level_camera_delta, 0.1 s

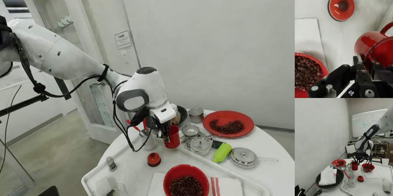R -12 434 529, 6 99 13, 40 -14 91, 7. Camera 578, -9 38 92, 97 24 0

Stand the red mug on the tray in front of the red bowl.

R490494493498501502493
